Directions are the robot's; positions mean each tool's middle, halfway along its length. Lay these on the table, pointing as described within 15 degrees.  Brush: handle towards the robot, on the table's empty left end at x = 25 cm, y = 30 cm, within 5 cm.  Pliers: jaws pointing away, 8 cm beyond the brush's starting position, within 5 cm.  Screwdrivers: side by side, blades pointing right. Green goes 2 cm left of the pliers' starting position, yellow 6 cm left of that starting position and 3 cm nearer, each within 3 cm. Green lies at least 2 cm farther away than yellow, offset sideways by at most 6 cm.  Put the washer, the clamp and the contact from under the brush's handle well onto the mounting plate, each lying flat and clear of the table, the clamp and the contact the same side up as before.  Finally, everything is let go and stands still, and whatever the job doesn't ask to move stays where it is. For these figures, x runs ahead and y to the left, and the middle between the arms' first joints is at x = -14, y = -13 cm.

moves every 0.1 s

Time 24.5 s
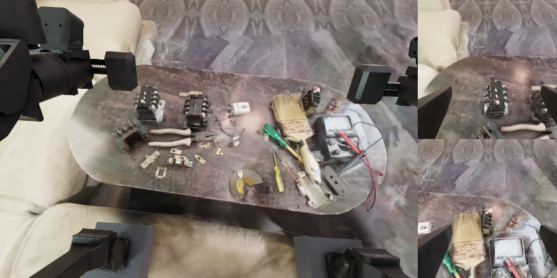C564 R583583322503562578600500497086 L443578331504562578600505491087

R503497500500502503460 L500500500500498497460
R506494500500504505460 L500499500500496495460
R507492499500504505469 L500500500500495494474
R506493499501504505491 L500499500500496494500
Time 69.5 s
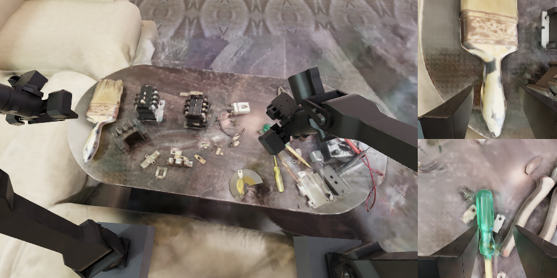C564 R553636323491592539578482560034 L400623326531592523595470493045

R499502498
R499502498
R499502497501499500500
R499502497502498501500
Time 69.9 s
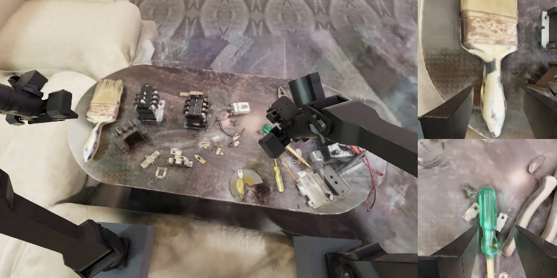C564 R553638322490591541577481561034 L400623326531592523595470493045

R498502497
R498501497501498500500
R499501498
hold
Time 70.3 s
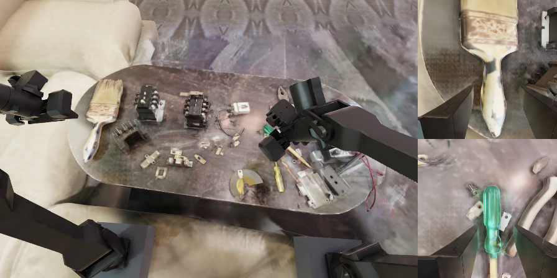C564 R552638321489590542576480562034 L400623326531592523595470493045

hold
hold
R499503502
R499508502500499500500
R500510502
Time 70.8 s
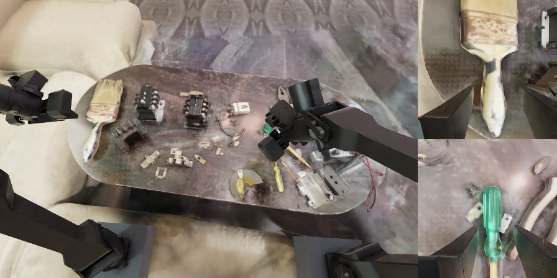C564 R552640322489590542575480563034 L400623326531592523595470493045

R500509502500498500500
R500506502
R499506502
R499506502
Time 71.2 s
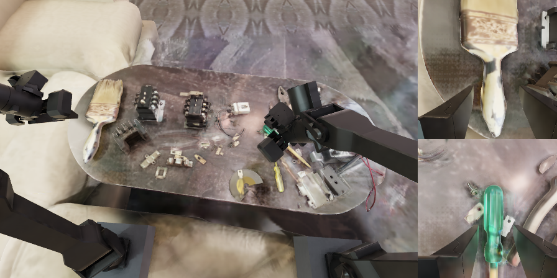C564 R552642322488590542574480564034 L400623326531592523595470493045

R499506502
R499505502
R500505502
R500505502
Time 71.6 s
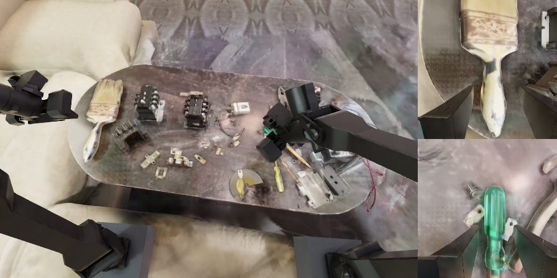C564 R552645323488590542574480564034 L400623326531592523595470493045

R499505502
R499503502
R499503501
R500503502
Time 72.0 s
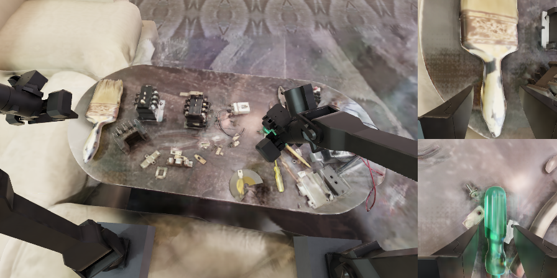C564 R552646324488590542574480564034 L400623326531592523595470493045

R500504502
R499504502
R499504502
R500505502
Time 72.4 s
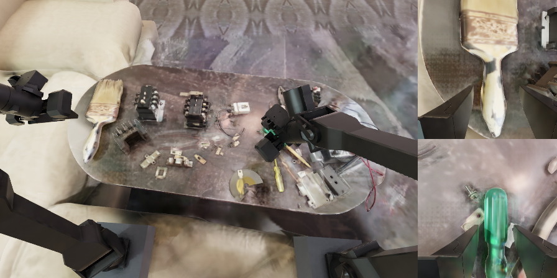C564 R551648324488590542574480564034 L400623326531592523595470493045

R500504502
R500503501
hold
R500502500500500500477
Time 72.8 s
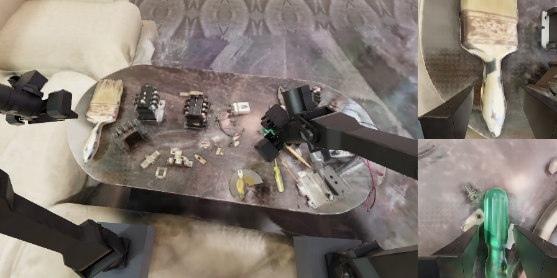C564 R551648325487590542574480564027 L400623326531592523595470493045

R500502501500500500477
R500502501500500500490
R501501500500500499492
R501501500500500499492
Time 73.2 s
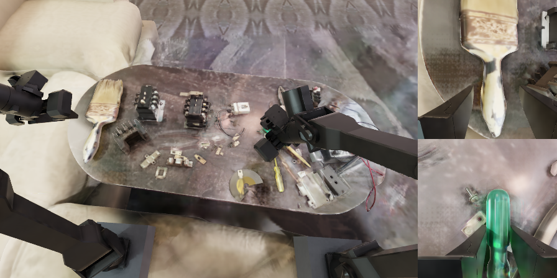C564 R551648325487590542574480564019 L400623326531592523595470493045

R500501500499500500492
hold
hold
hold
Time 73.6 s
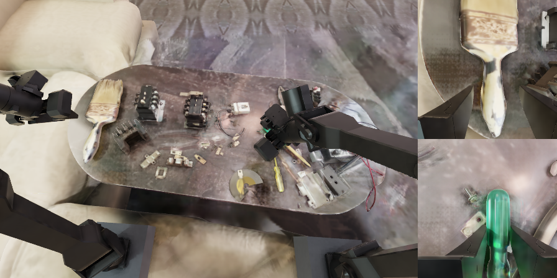C564 R551648325487590542574481564018 L400623326531592523595470493045

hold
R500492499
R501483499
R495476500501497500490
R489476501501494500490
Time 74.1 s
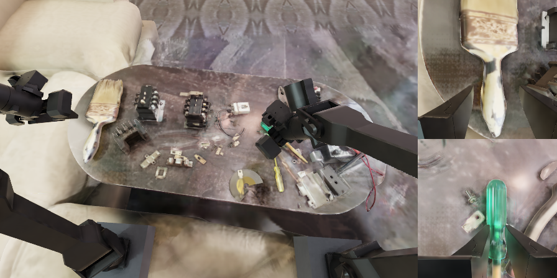C564 R550642325487590541573480566006 L400623326531592523595470493045

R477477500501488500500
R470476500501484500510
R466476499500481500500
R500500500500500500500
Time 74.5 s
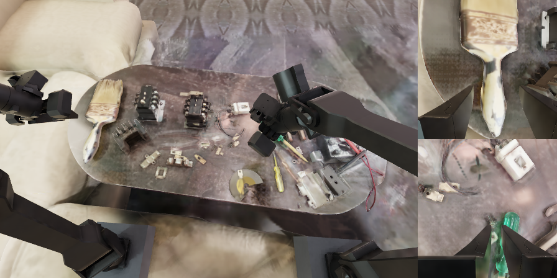C564 R540635325479590539559480578010 L400623326531592523595470493045

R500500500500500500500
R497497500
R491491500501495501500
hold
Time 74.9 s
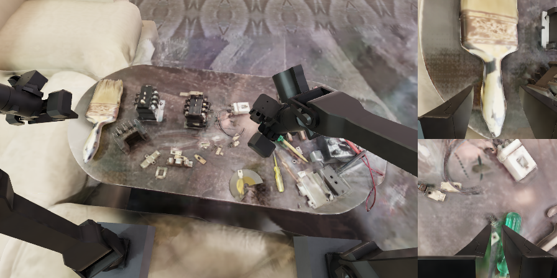C564 R540635325479590538558480579010 L400623326531592523595470493045

hold
hold
hold
R500499500500500500524
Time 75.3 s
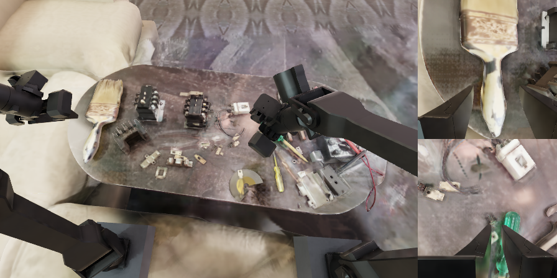C564 R540635325479590539558480579016 L400623326531592523595470493045

R500500501500500500524
R500499501500500500511
hold
hold
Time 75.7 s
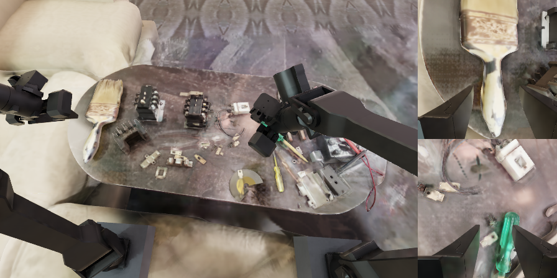C564 R540634325479590539558480579031 L400623326531592523595470493045

hold
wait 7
R510504501500507500500
R531512502500518501500
R537513501500521501500
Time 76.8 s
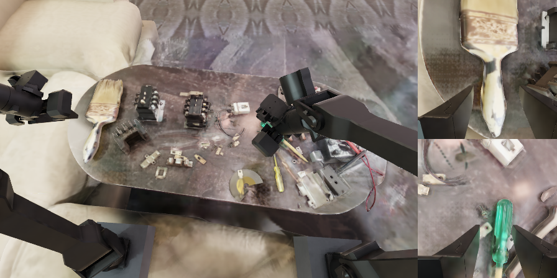C564 R548637325485590541570480569031 L400623326531592523595470493045

R521507500500512500500
R504501499
hold
hold
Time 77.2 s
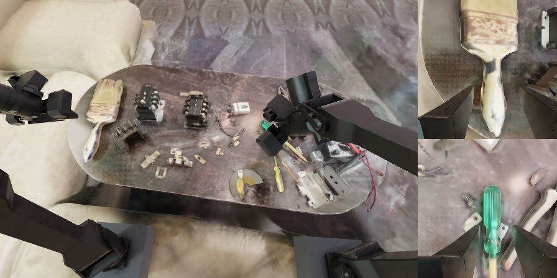C564 R551638325488590542574480564031 L400623326531592523595470493045

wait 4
R500503502499500503500
R500506504498500506500
R499508505497499508500
R498509505497498508500
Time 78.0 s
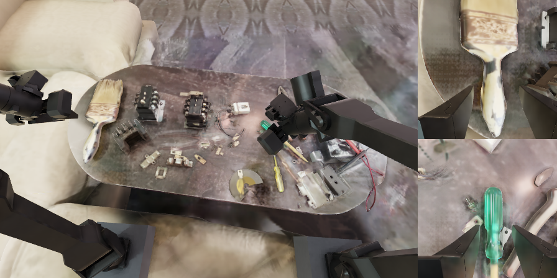C564 R550641326480590539575488565031 L400623326531592523595470493045

R498508505497498507500
R498505504498499505500
R499505503
R498506503
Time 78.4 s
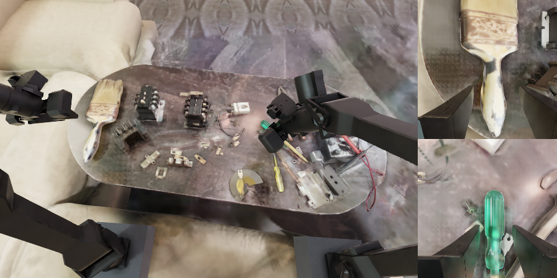C564 R550643328475589537575494566032 L400623326531592523595470493045

R499506503
R499505503
R499505502
R499504503
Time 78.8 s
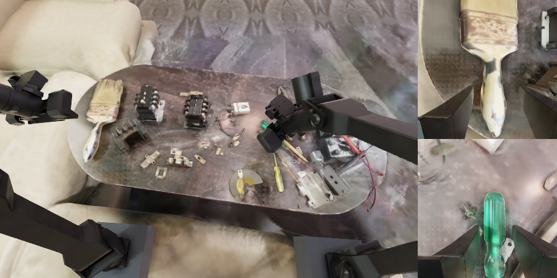C564 R549645329475589537574494566031 L400623326531592523595470493045

R499504502
R500503501
R499503501
R499504502
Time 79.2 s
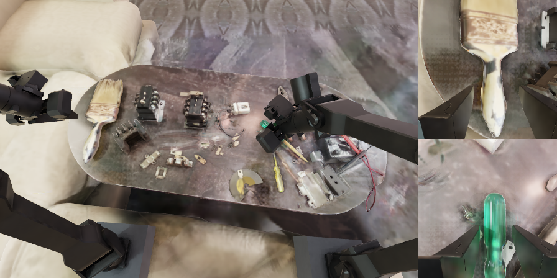C564 R549646329475589537574494567031 L400623326531592523595470493045

R498505502
R499505502
R499504502
R499504502
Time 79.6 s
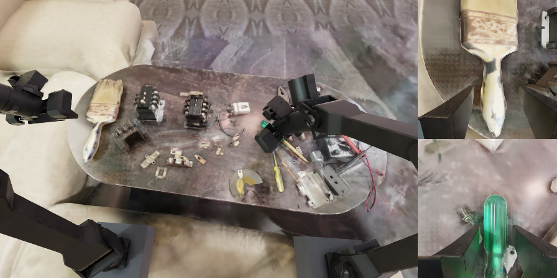C564 R549648330475589537574494567031 L400623326531592523595470493045

R499504502
R499503501
R500503500
R500502500
